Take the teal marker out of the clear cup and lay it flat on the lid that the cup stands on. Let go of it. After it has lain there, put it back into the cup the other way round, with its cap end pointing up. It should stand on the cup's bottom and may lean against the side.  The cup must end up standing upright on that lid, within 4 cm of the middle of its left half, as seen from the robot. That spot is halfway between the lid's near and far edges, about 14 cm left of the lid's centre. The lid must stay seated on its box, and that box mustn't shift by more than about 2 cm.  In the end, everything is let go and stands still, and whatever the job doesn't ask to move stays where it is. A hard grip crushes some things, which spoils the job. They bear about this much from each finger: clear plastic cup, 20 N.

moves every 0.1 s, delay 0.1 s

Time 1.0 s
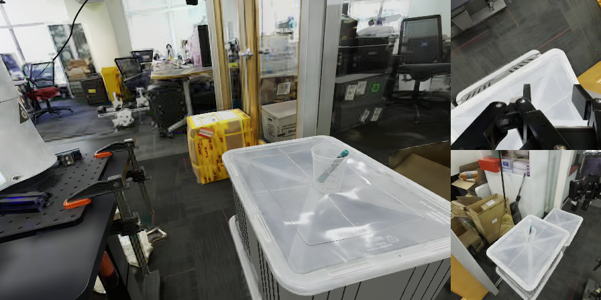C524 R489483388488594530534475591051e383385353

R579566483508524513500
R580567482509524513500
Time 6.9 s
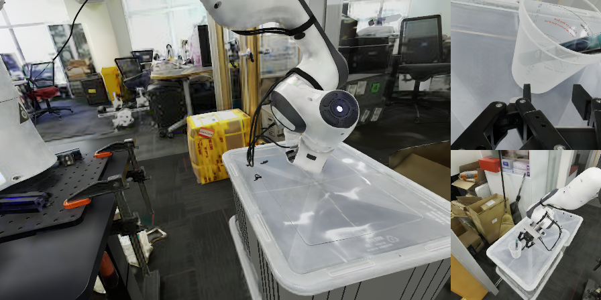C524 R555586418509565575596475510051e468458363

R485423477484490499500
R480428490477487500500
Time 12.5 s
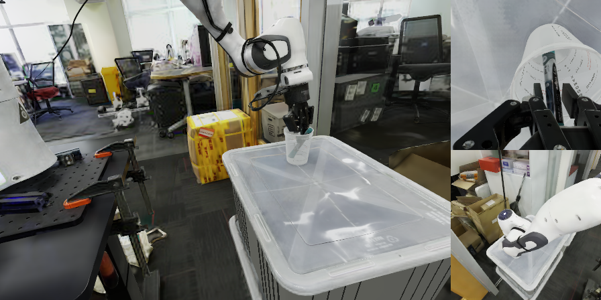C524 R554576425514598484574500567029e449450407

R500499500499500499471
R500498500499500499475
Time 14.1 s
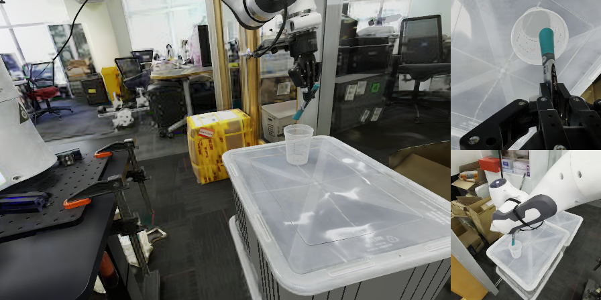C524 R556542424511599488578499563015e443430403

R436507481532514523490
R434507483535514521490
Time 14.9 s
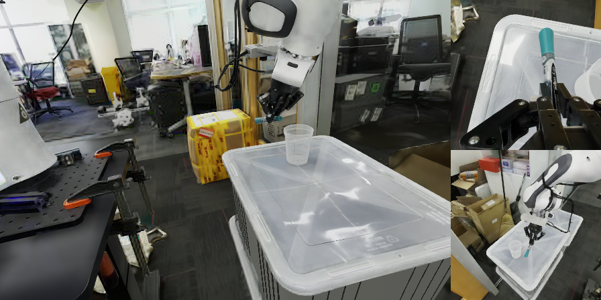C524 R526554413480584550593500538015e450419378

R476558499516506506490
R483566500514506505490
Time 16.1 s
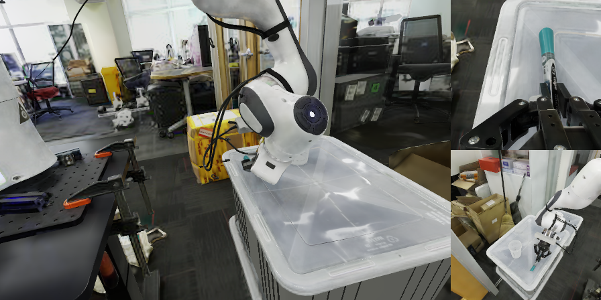C524 R515591411479568570596501528015e465445369

R504500503
R503499503
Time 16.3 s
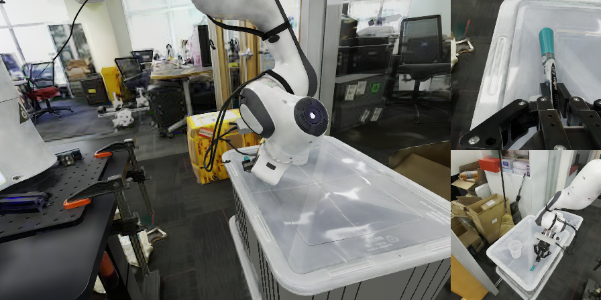C524 R515592411479568570596501528015e465446369

R503499503
R502500502
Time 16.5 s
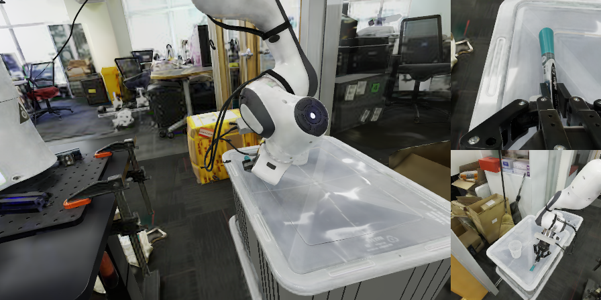C524 R515591412479568570596501528015e465446369

hold
hold
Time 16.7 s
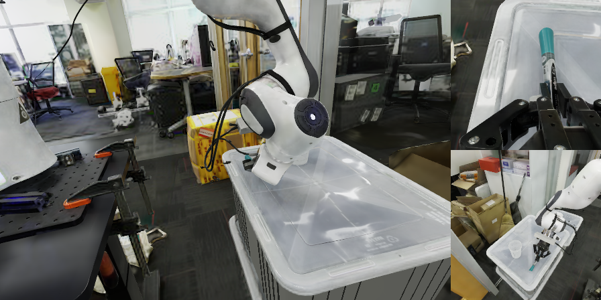C524 R516591412479567571596500528015e465446368

hold
hold
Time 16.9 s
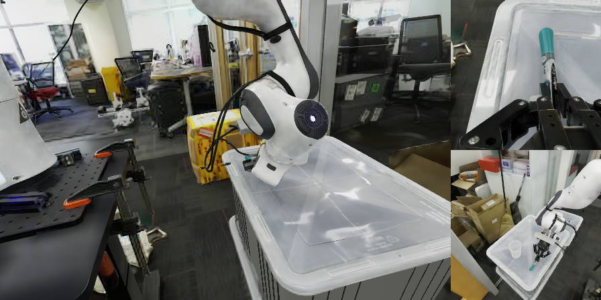C524 R516591412480567572596500527015e465446367

hold
hold
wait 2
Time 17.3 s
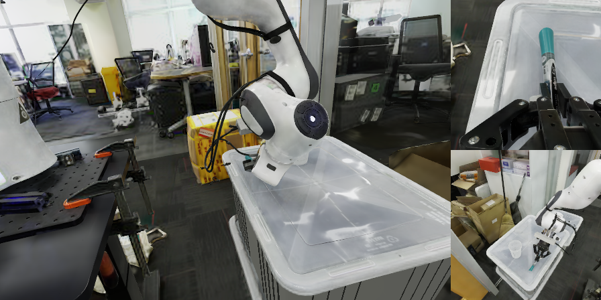C524 R516591412480567572596500527015e466447367

hold
hold
R499500500500499500525
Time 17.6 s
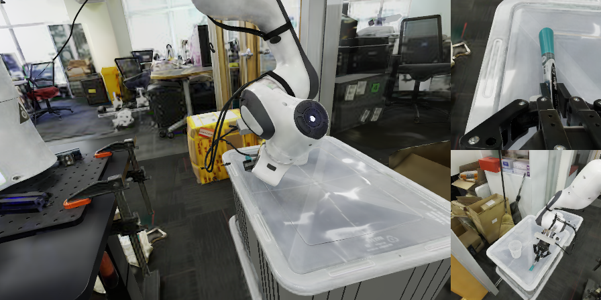C524 R516591412480567572596500527015e466447367

R499499500500499500525
R499499500500499500524
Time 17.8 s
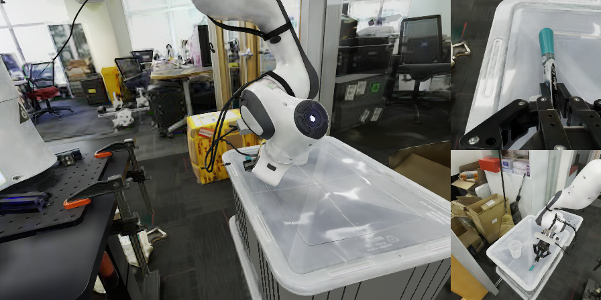C524 R516591412480567572596500527020e466447367

R499499500500499500515
R499499500500499501507
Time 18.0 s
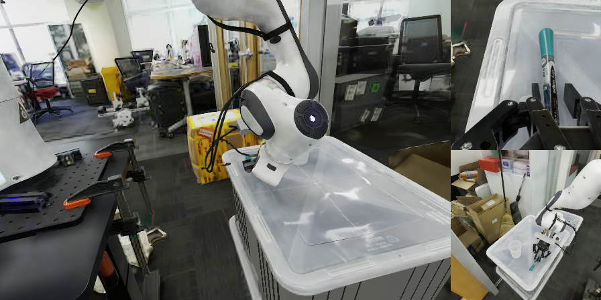C524 R516591412480567572596500527036e466447367

hold
R499488500
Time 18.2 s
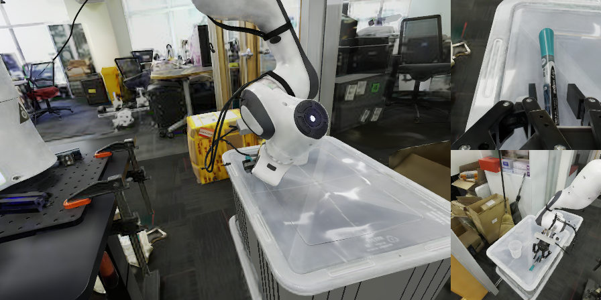C524 R516591412480567571596500528040e466447367

R499477500499500501500
R498471503492500498500
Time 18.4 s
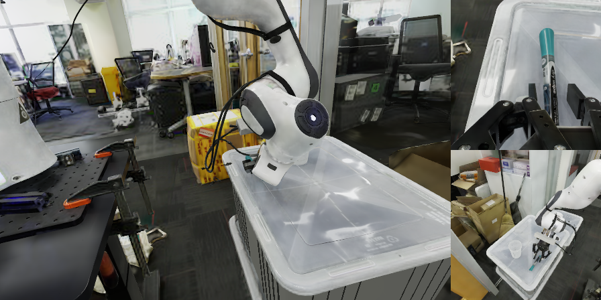C524 R516591412480567571596499528040e465446367

R496467506484501496500
R491470509471501494500
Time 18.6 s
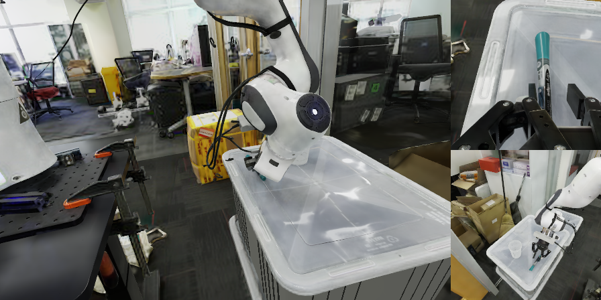C524 R518589413481569570596498528040e465444369

R485473512462501492500
R482475513457501490500
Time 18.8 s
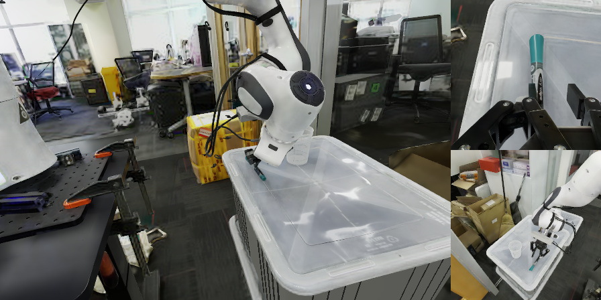C524 R519586414484578560596498528040e461438375

R481477513456502489500
R482478509456502488500
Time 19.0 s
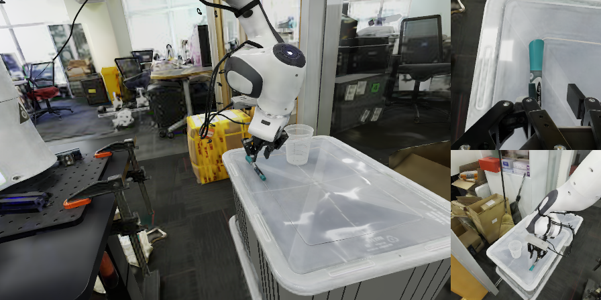C524 R518584418488590541596499530040e455433386

R485480504457503487500
R489482501457503486500
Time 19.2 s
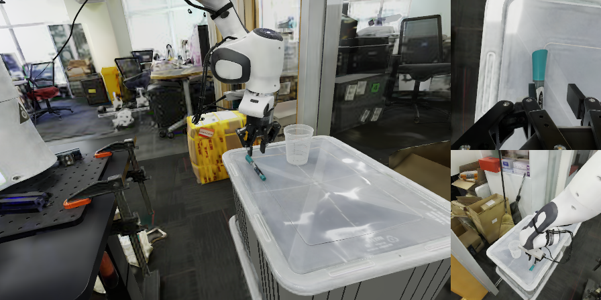C524 R516582422493598519595501531040e446430399

R492483500457503486500
R496486500457503485500
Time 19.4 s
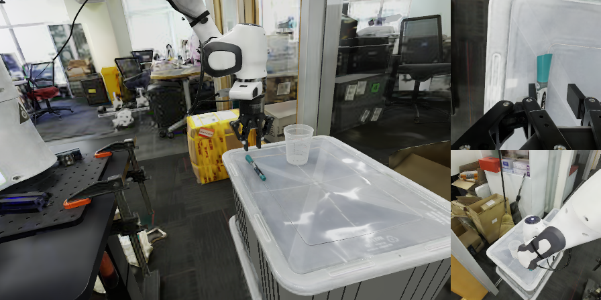C524 R513579424499600498595501531040e435430411

R499489500456503485500
R504491501458503485500
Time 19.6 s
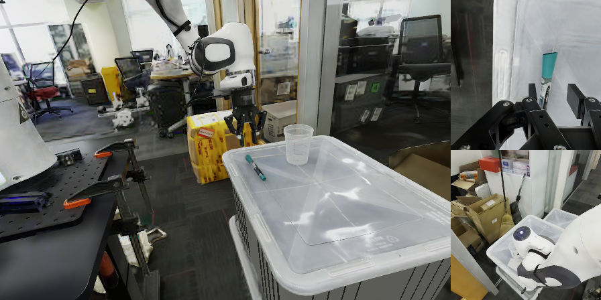C524 R510576426505597477595502530040e423433422

R509492503460502485500
R513495501468502487500
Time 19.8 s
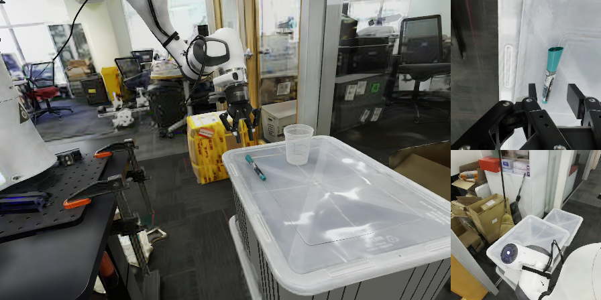C524 R508574428511590457595503530040e413441429

R515497499475502490500
R515498495485502493500
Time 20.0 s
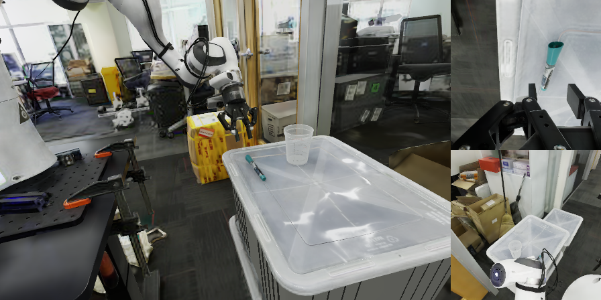C524 R508573429516581443595502530040e408449433

R513498493491503496500
R510496493496503498500
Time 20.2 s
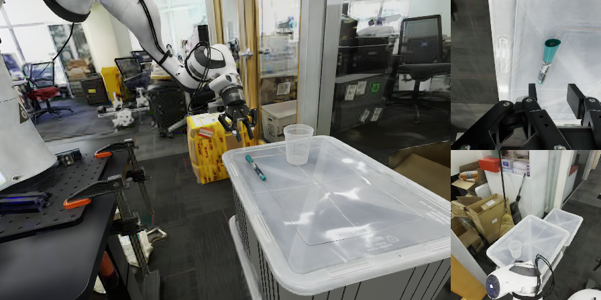C524 R510574429519576438595500530040e406454435

R506495494498503499500
R504495496499503500500
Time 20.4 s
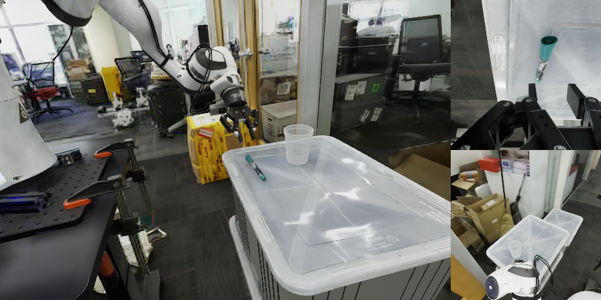C524 R511574429520574436595500530040e406456435

R502495496499503500500
R502497497
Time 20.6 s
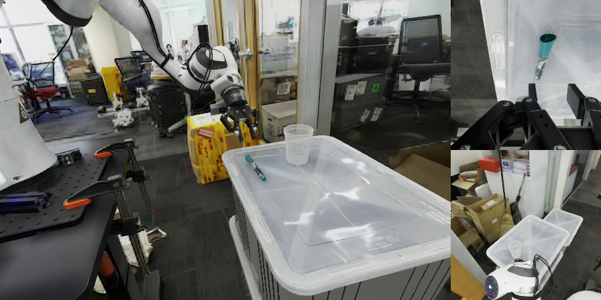C524 R511573428520574436596500529040e406456435

R502499498
hold
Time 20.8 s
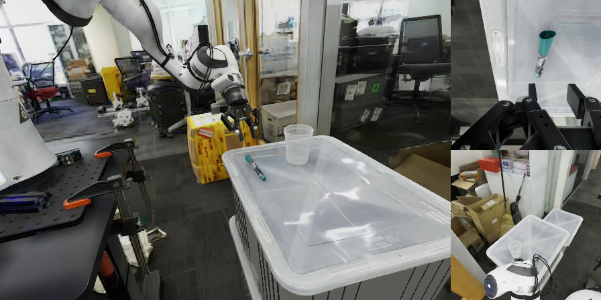C524 R512573428519574435596500528040e407456435

hold
hold
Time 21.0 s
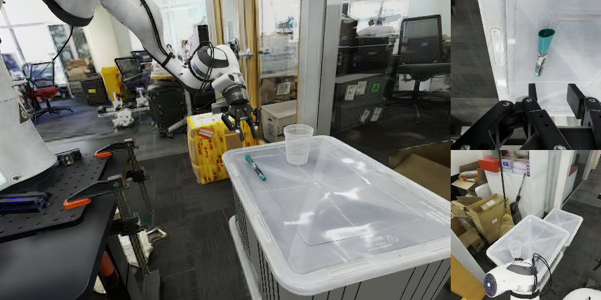C524 R512572428519574435596500528040e407456435

R498502501
R498502501
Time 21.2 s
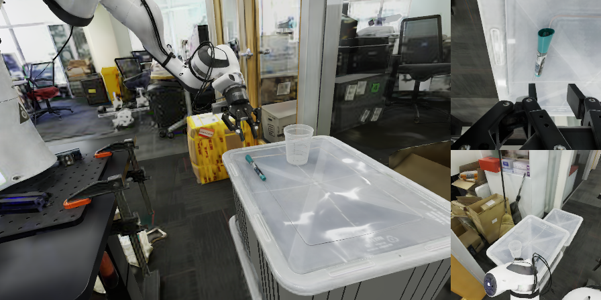C524 R512573428519574435596500528040e407456435

R498501501
R498501501
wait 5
R502508493
R504517486499501500500
R507529477
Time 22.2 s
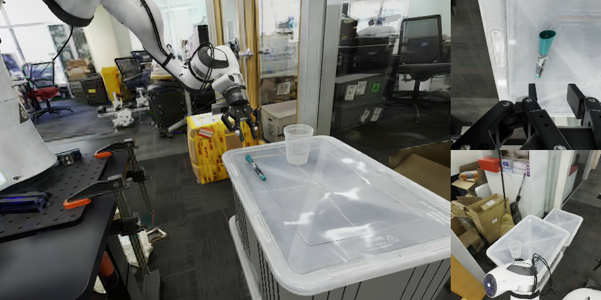C524 R512573428519574435596500528040e407456435

R511538470499502500500
R513539472
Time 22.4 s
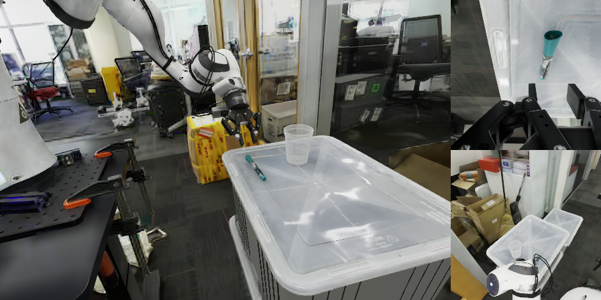C524 R511577424517573433596501526040e409458435

R514537478
R512531487
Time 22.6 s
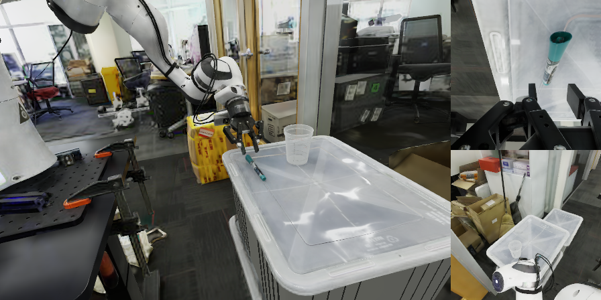C524 R512581420516572433597502525040e411461434

R509527495
R507523499
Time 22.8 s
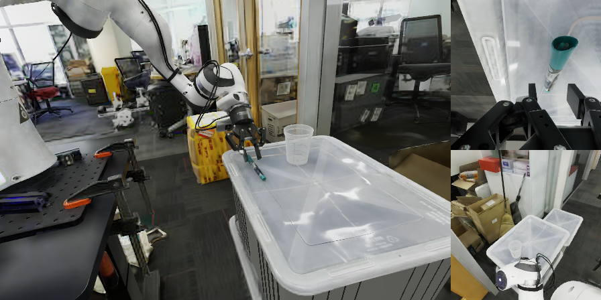C524 R514587416516572432597502525040e413465434

R506521501
R506516501
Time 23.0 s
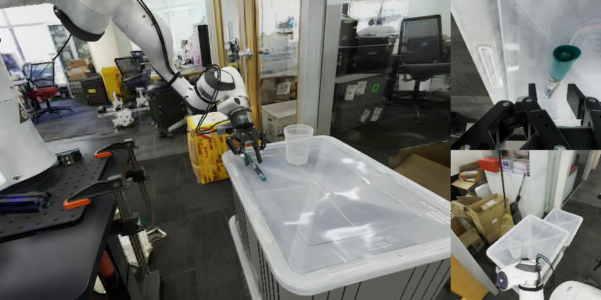C524 R514589416516571432597502525040e414467433

R506511501
R506507501
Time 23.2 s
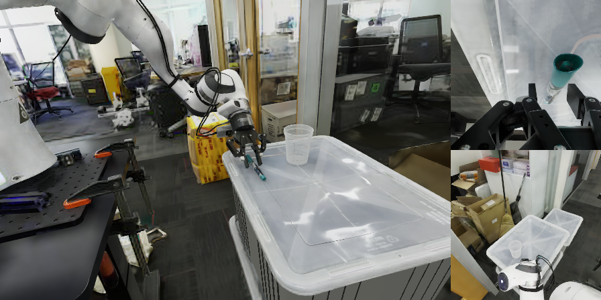C524 R514591415517571432597502525040e415468433

R505505502
R505505502
